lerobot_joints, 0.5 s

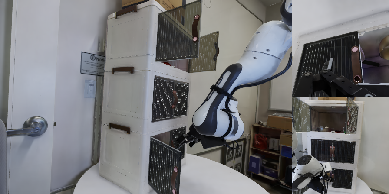R joints -14 40 13 -123 16 202 -20, 692 -48 184, 63 -4 -78, 6 100 0, 88. Camera 154 571 440, 82 -57 -2, -57 -82 6
{"j1.pos": -13.9, "j2.pos": 39.8, "j3.pos": 13.4, "j4.pos": -122.7, "j5.pos": 15.8, "j6.pos": 201.7, "j7.pos": -20.0, "grip.pos": 100}

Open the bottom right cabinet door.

{"j1.pos": -7.3, "j2.pos": 47.1, "j3.pos": 6.1, "j4.pos": -107.7, "j5.pos": 18.3, "j6.pos": 195.4, "j7.pos": -17.5, "grip.pos": 99}
